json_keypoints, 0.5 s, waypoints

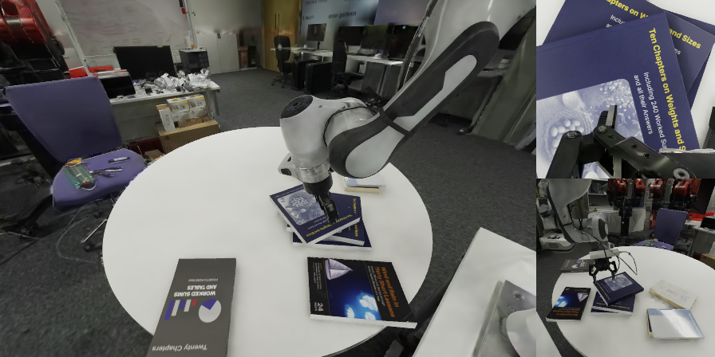R 473 58 105, -13 -30 -95, -89 46 -3, 87. Camera 228 464 562, 63 -50 -60, -64 -77 -3
{"arm": {"points": [488.2, 94.6, 218.0, 520.6, 33.6, 106.2, 425.7, 83.3, 103.0]}}

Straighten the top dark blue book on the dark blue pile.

{"arm": {"points": [523.5, 165.5, 214.9, 575.6, 152.9, 94.9, 471.3, 177.5, 94.9]}}
